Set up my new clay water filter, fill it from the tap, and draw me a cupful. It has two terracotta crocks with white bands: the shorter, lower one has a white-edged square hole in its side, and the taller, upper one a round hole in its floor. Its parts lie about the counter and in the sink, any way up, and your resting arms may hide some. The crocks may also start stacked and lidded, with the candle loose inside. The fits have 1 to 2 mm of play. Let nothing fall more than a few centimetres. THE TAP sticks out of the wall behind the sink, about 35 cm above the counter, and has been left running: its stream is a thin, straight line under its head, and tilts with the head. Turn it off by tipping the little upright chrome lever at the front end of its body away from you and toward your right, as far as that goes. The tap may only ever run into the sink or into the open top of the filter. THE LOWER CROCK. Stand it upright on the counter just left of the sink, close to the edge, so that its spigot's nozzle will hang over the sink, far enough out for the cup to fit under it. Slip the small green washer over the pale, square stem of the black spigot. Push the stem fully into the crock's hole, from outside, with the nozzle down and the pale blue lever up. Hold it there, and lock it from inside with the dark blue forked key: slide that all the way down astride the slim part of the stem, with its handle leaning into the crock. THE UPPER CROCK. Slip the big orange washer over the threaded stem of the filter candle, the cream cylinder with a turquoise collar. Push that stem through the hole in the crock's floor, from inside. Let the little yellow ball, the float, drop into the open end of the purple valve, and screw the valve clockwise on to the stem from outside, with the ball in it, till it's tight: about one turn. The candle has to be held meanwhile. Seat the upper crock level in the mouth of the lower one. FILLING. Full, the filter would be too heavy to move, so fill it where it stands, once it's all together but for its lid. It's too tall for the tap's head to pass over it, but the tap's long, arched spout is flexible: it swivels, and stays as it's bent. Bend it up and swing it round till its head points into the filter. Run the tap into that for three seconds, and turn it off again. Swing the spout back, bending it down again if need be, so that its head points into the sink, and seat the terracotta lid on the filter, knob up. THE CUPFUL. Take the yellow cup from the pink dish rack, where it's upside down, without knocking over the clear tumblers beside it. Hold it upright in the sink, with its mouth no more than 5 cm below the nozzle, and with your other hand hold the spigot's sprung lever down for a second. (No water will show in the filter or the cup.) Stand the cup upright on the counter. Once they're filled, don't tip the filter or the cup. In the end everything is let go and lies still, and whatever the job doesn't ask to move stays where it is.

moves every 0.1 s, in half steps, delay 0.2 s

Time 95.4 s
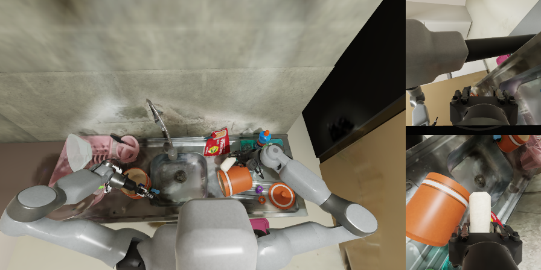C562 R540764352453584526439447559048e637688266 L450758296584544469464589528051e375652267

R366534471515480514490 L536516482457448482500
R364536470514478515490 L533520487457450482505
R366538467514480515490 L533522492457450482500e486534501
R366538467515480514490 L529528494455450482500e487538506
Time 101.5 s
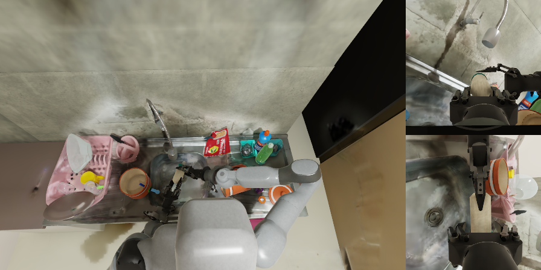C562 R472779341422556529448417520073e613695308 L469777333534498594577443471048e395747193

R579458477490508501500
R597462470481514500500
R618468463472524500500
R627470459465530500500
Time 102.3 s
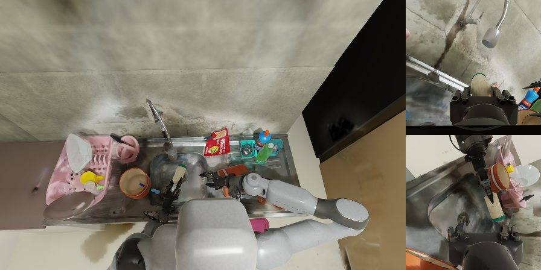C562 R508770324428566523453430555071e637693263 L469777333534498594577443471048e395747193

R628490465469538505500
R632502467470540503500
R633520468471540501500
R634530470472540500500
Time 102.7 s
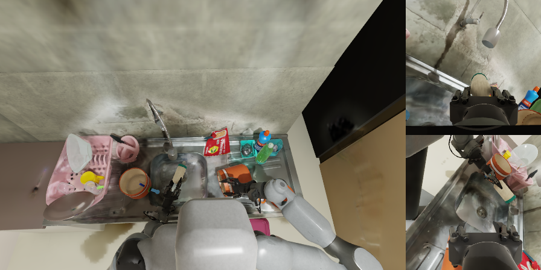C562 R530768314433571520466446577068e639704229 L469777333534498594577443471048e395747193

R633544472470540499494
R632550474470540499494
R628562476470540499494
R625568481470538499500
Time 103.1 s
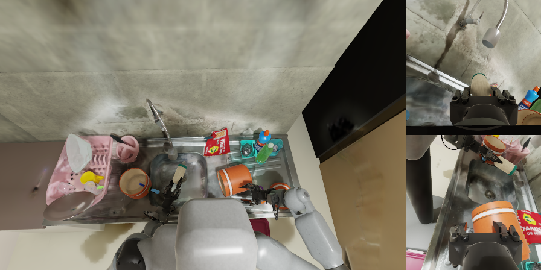C562 R558775306439576522491466594064e630707204 L469777333534498594577443471048e395747193

R620576486470538499500
R618582489469538498500
R604584497470534499500
R593582509475530499500
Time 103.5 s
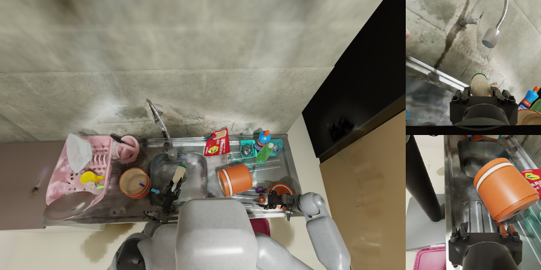C562 R582788302445581521517486598060e628704199 L469777333534498594577443471048e395747193

R564562510482520499500
R539544509488512497500
R515520506494506499500
R505508503
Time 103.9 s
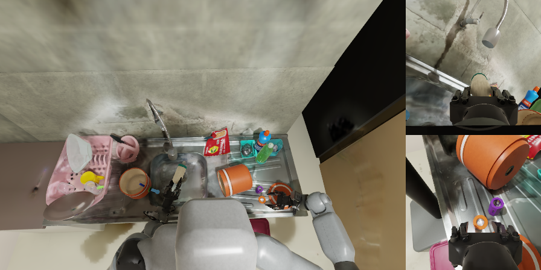C562 R598801303450584518535501594060e632702206 L469777333534498594577443471048e395747193

hold
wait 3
R497506501
R492512502
R484524504
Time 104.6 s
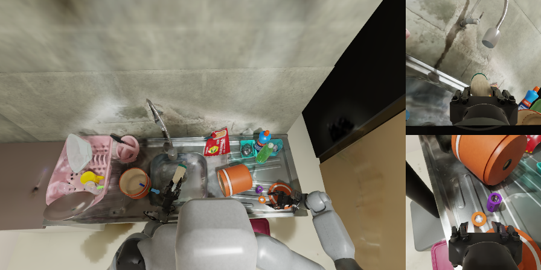C562 R599803304450585517536502593060e633702208 L469777333534498594577443471048e395747193

R476534505
R480530502
R486520501
R492510502
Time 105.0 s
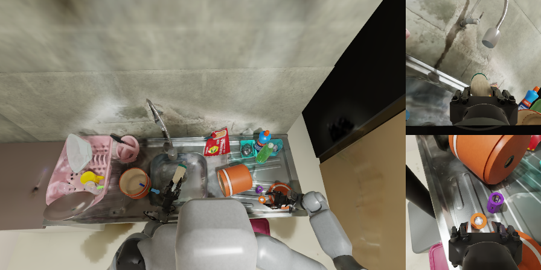C562 R596808305450585518537502593060e634702211 L469777333534498594577443471048e395747193

R496504500
R499502502500500500471
R499500502500500500471
R500500500500500500480
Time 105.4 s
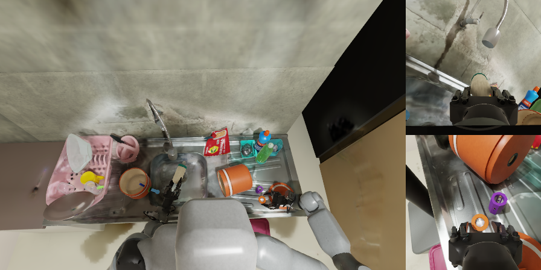C562 R595810305450585517537502593056e634702213 L469777333534498594577443471048e395747193

R500500500500500500489
R500500500500500500489
R500500500500500500489
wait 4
R500490500 L512496496499508495490
R500482500 L525490489498514492490
R488454493498504508490 L555478474493530484490
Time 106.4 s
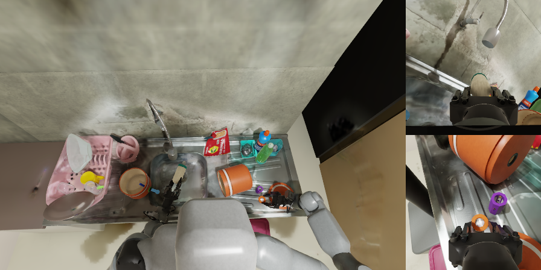C562 R595810305450585517536502593043e634702212 L469777333535498594576442471048e394746194

R479434481493508516490 L580464464489544475490
R452412483486516536490 L592454455488554470490
R428400488478522552490 L595452450487558467490
R421396500476524556490 L593450449487558467490
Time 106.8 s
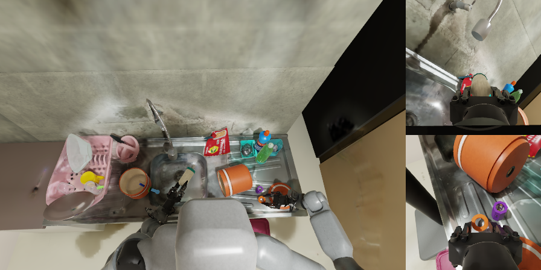C562 R590800303442580516540511591043e633702209 L482773327556498583558430458048e387743199

R420396508476524556490 L589452448484558467490
R417394511478522557490 L586450446484558467490
R418396509475522557490 L582450444484556467490e522554557
R416394508475520557490e499496495 L575454449486552468490e533562554
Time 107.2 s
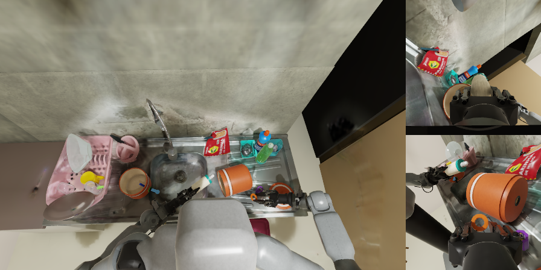C562 R573777303417553516543544579043e632703207 L501763315584488553519415451048e382746211

R414394507475520557490e496492491 L567456454487548471490
R417408502474518552490 L546470469491534480490
R419414499476516548490 L530478481494522487490
R441438497484512535490 L515490490497510493490
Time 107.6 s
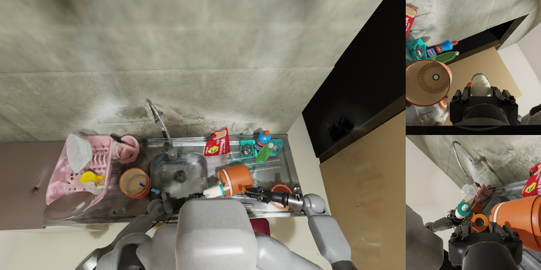C562 R556755306405519524530572562043e631703206 L516754304594473522484410459048e387755222

R459460494492506521490e499482497 L507496497e487492525
R480482498497502510490e506480506 Le482490522
R491500495
hold
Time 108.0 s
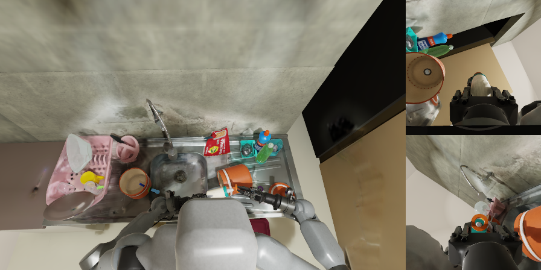C562 R546743306405500531517583553043e630703203 L519752303594470517478410462048e388758227

hold
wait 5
R498500499499498497490
R497502498
R493502496499494497490
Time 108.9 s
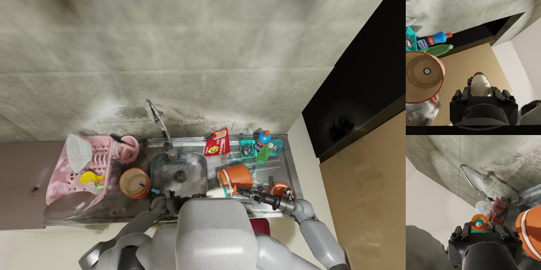C562 R545743306405500530517584552043e631701204 L519752302594470516478410462048e387757228

R490504494499492497490e513480524
R490504497500492496490e514476527
R490504497
R492502498
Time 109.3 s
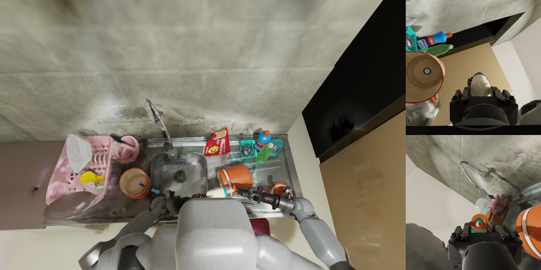C562 R544744305404502527516583553043e632700207 L519752302594470516478410462048e387757228

R489502498
R489502498
R490502497e504486509
R489502498e506484510
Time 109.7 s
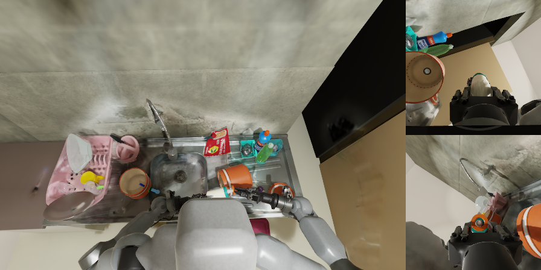C562 R542744305403503525517583553043e633698209 L519752302594470516478410462048e387757228

R489504496
R490502497
R490502497
R488502497
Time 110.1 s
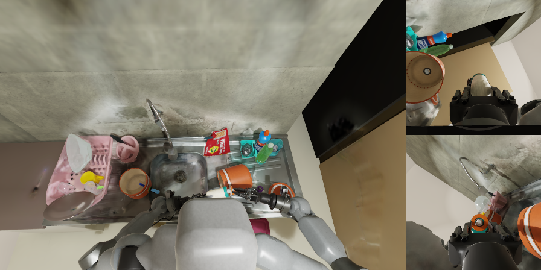C562 R541745305403503525517583553043e634697210 L519752302594470516478410462048e387757228

R488502497
R490500497
R490500497
R489502498
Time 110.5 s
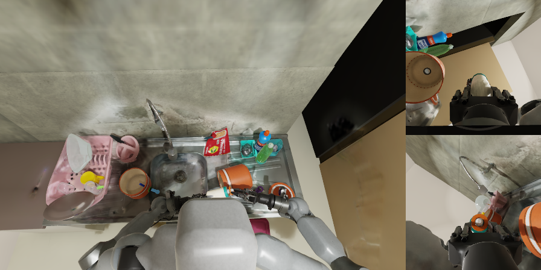C562 R539746304403503525517583553043e634697211 L519752302594470516478410462048e387757228

R489502498
R491500499
R494500499
R496500500
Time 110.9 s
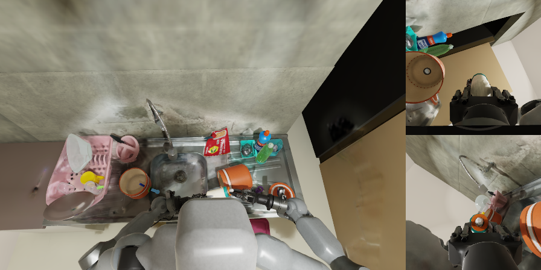C562 R537746304403503525517583553043e634697211 L519752302594470516478410462048e387757228

hold
hold
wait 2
R498498499500500500517
R500498500500500500517
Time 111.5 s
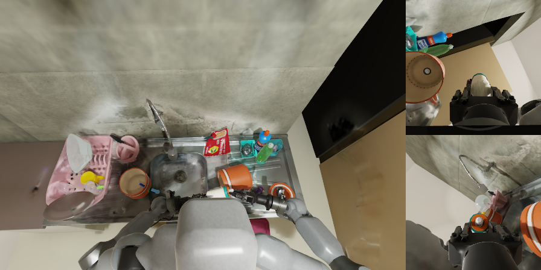C562 R536746304403503525516583553043e634697211 L519752302594470516478410462048e387757228

R500498500500500500514
hold
hold
hold
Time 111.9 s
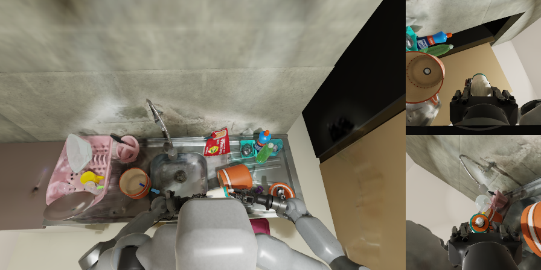C562 R536746304403503525516583553059e634697211 L519752302594470516478410462048e387757228

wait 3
R511498502
R519494504
R542492508
R560488513 Le489492514
R574534512507522481500 L493510503493498503490e480482509
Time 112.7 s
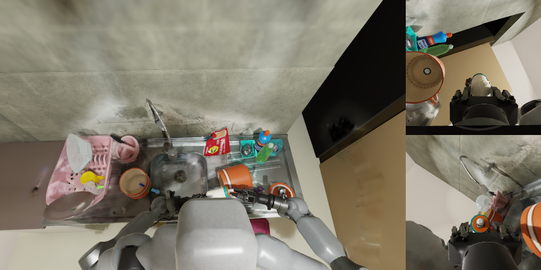C562 R539745304403503525516583553059e633697209 L519752302594470516478410462048e387757228

R579578508512540465500 L488522504487496506490
R578598498513550459500 L472548511471488513490
R574606497512552456500 L459572518459482518490
R569606494512554456500 L453592521450478521490
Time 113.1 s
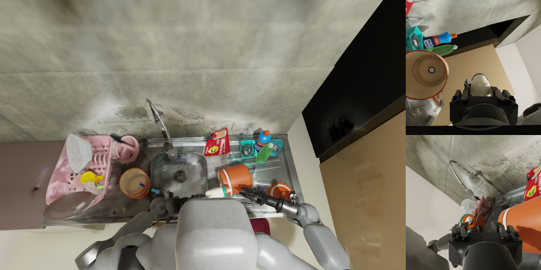C562 R553754307411516542539575554059e627695198 L517756304594474521481407469048e384753228

R567602493511554458500 L454602526444476523490
R566600491511552458500 L478600529448480520490
R566596491511552458500 L504592533456482518490
R565592492513552459500 L512562526470486512490
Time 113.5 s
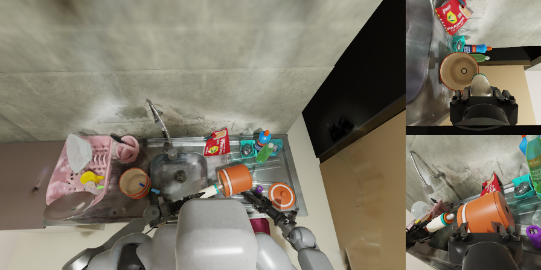C562 R568776307442536573578549538059e612695179 L508776309591500541499400503048e379746222

R563590496513552459500 L511536516481492508490
R555584509513548463500 L505514508492498502490
R548576524513544466500 L503502502
R530552527512530477500
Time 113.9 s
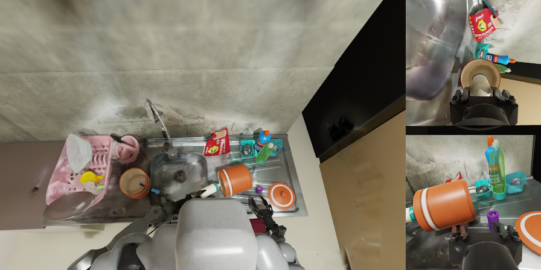C562 R582796307486541590598516508059e596705169 L509788314587516547506403523048e382749221

R513534524509518489500
R506516513503508495500
R500506504e506508506
Re514496504
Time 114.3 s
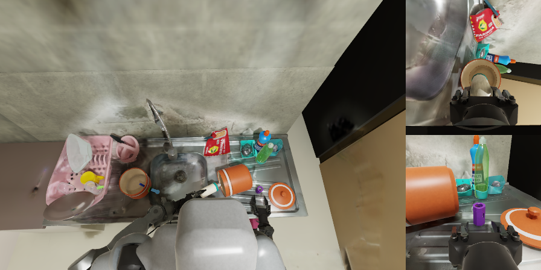C562 R589805311509536593600501490059e585722167 L510788314587516546506403524048e382750221

R494500499
R497502498
R497502498
hold
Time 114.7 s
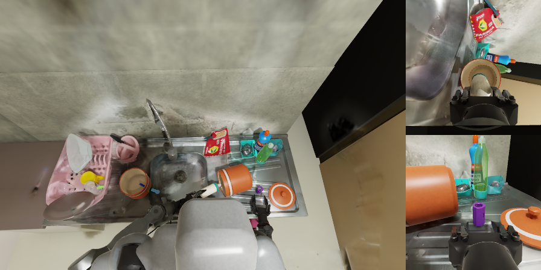C562 R589806312510536593599500489059e586723168 L510788314587516546506403524048e382750221

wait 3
R501502505
R501504510497498501500
R502510524495496501500
R504510537496494500500
R503506541
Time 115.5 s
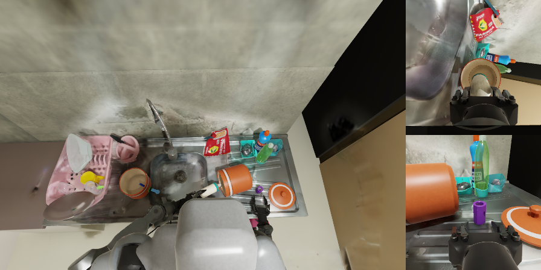C562 R588807312509538592600501490059e587724169 L510788314587516546505403524048e382750221

R505508538
R504506525
R501504517
R502504508499502502461
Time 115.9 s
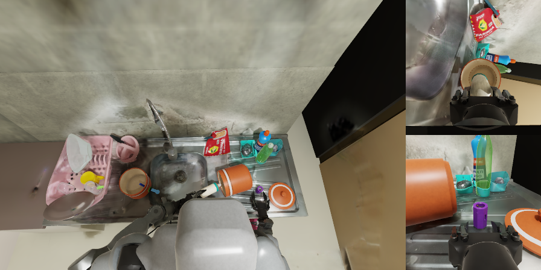C562 R589809319506539592600500493059e590729172 L510788314587516546506403524048e382750221

R501502505499502502461
R500498504500500500472
R500498504500500500489
R501498503500500500489
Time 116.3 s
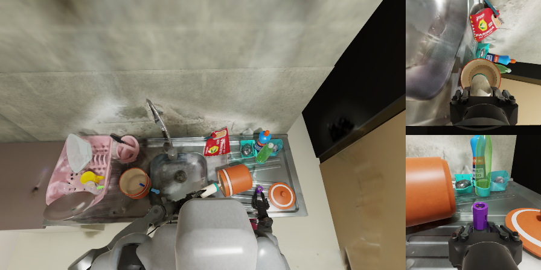C562 R589810320507540592600500492033e591730173 L510788314587516546506403524048e382750221

R501496503500500500489
hold
hold
hold
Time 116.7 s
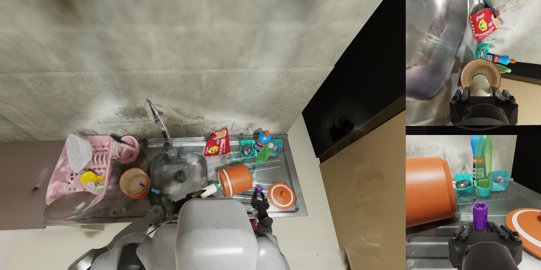C562 R589810320507540592600501492033e591730173 L510788314587516546506403524048e382750221

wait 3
R500492500
R500484500
R501468498504496493490
R502458497505490487490
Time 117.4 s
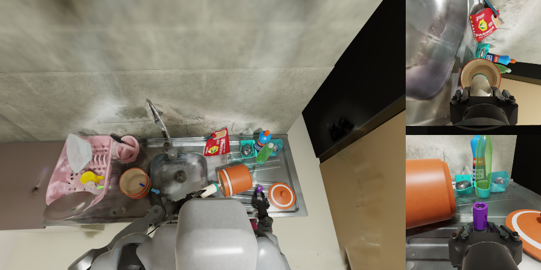C562 R589809321507540592600501492033e591730173 L510788314587516546506403524048e382750221

R505462496514478469490
R507468497521470452490
R513492498518470443490
R514496504515472439490
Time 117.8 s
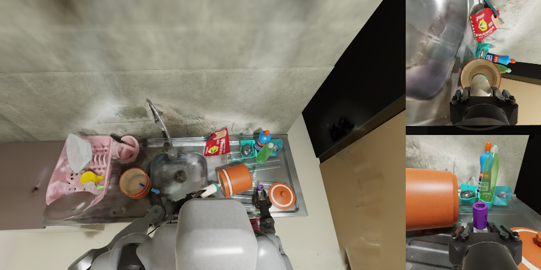C562 R589800321502530595599484503033e593726173 L510788314587516546506403524048e382750221

R514498520512476437490
R514504532510480436490
R507502546503482437490e506536522
R506502552497484435490
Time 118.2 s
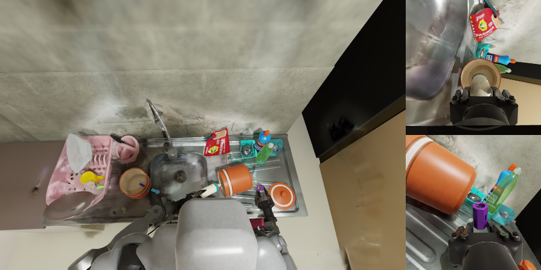C562 R592799323494521598579442517033e596728175 L510788314587516546506403524048e382750221

R495486562492484435490
R488482567485486435490
R482472569481486442490
R482468566479484450490
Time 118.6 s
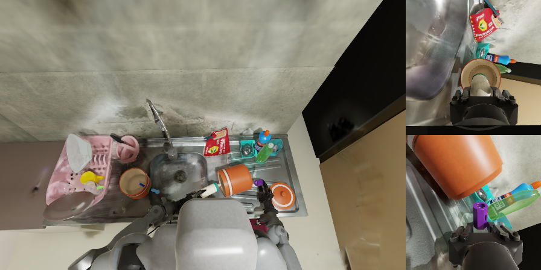C562 R594801333496531595541414529033e600732181 L510788314587516546506403524048e382750221

R485472549485488466490
R487474537493492477490
R491492515496496491490
R491494507
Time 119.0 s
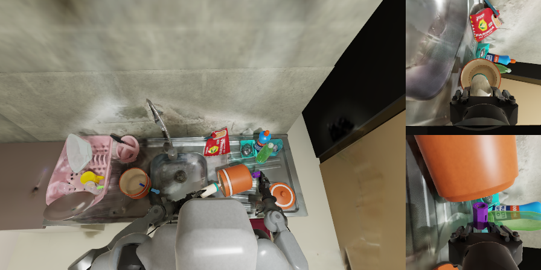C562 R593797343501544590511410543033e611732190 L510788314587516546506403524048e382750221

hold
hold
hold
R498502499499500497490 L507500504
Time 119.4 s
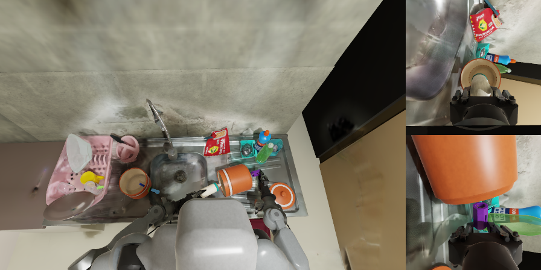C562 R592795345501544590508411544033e613732192 L510788314587516546506403524048e382750221

R497500498 L514502508501502498490
R490498497502500492490 L530504516502506497490
R489494496503502488490 L543508521501508494490
R484496493503504488490 L555510528502510492490
R481492496504504489490 L563514531502512492490
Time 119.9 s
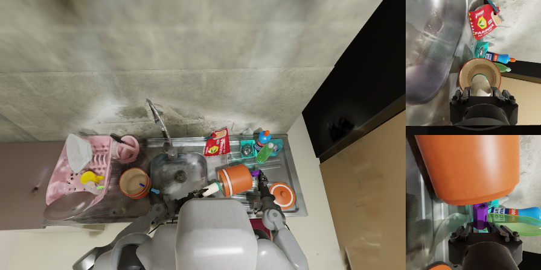C562 R591795344503544590504410543033e613733192 L514788316589514544504403523048e385754224

R480494495504502489490 L564514533502512492490
R482492494505502487490 L562514532502512492490
R484492495504502489490e465528484 L561514534502512492490e542534570
R484494495503502490490e452536479 L563512535502512492490e539526579
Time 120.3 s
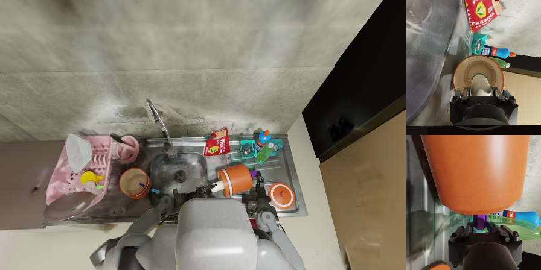C562 R589794343510540591496409541033e612734192 L527790322593507537499402521048e396765233

R490494497504504493490 L559512530502510492490
R494496499502504497490 L554512527501510494490
R496498500e467520485 L536512517502508497490e518504555
Re460522481 L521506515e501494549
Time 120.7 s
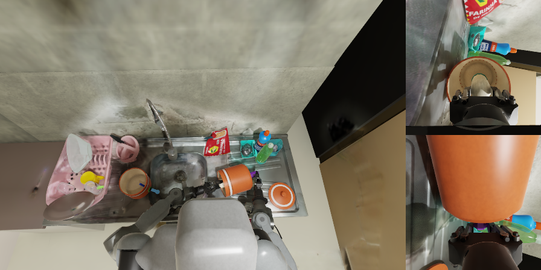C562 R586793342513538592490408539033e606739190 L539791328595501530494402520048e404770246

R504496500 L510508503
R506496501 L504502498
R503496502 L501500498
hold
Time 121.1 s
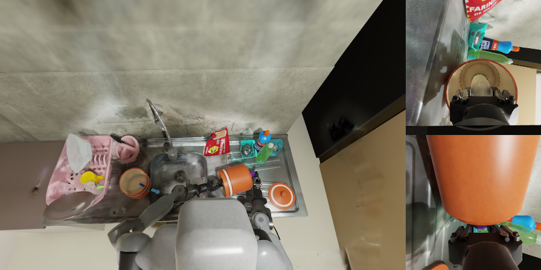C562 R586793342514538592490408539033e601741188 L543792331596499527494402519048e406771253

hold
hold
hold
hold
hold
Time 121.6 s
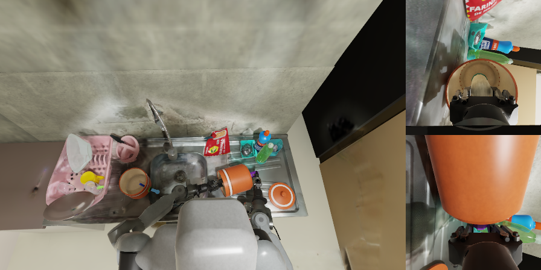C562 R586793342514537592490408539033e601741188 L543792331596499527494402519048e406771253

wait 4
R496500500 L510500503
R494500499 L519500507
R492500498 L521500508
R494502499e469514489 L516502507e498492534
R494502499e464518486 L514504504e491488534
L513504498
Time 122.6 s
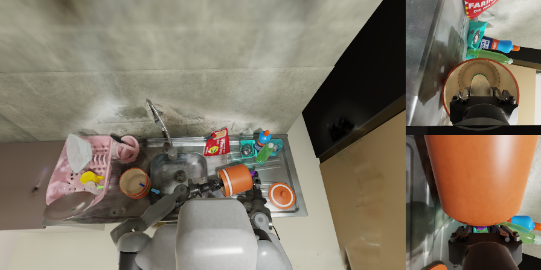C562 R585793342514537592490408539033e600742187 L546792331596499528493402519048e408772254

L507500500
L504494505
Re482506494 L503496511e496492523
Re481508493 L503500514e495490527
